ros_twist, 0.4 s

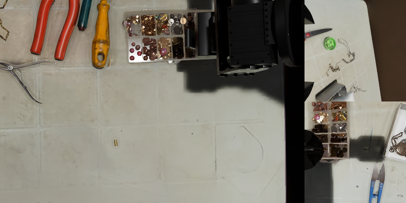R 389 -148 31, 0 0 -100, 3 -100 0, 2. L 471 339 155, 79 -21 -58, -27 -96 -2, 94. Camera 311 -3 727, -1 -9 -100, 0 -100 9

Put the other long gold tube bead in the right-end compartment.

right_twist: {linear: {x: -0.003, y: -0.001, z: -0.003}, angular: {x: -0.01, y: 0.00, z: 0.01}}
right_gripper: {position: 0.017}
left_twist: {linear: {x: 0.000, y: 0.000, z: 0.000}, angular: {x: 0.00, y: 0.00, z: 0.00}}
left_gripper: {position: 0.094}
